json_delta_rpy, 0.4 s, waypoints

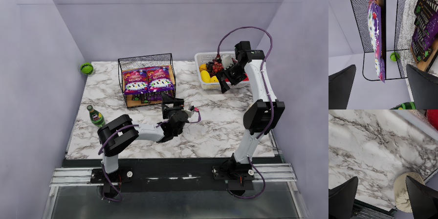R 395 -302 201, 29 16 -94, 56 -82 3, 79. L 333 35 178, 99 9 -10, -10 0 -100, 85. Camera -180 47 954, 51 -1 -86, -2 -100 0

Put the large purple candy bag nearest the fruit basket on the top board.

{"right": {"position": {"x": 0.2, "y": 0.0, "z": 0.3}, "rotation": {"roll": 0.0, "pitch": -0.1, "yaw": 0.0}, "grip": 0.94}, "left": {"position": {"x": -8.4, "y": 3.0, "z": 6.9}, "rotation": {"roll": 0.3, "pitch": -0.1, "yaw": 1.1}}}
